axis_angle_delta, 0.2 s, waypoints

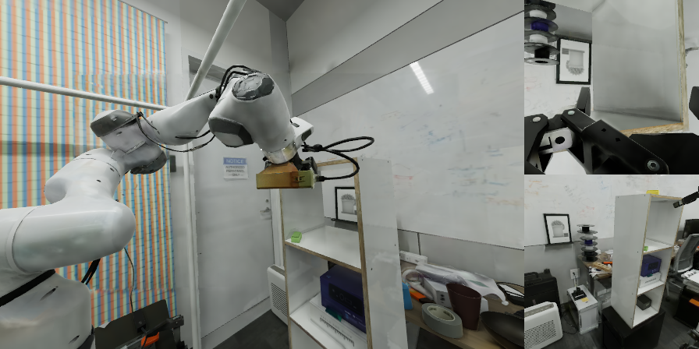R 552 -82 247, 75 46 -48, -52 85 1, 88. Camera 152 -453 253, 58 81 4, 81 -58 -6

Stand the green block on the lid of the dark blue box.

position: -0.3 2.2 -7.8; rotation: 0.39 -0.92 0.02 4.8; gripper: 8.8
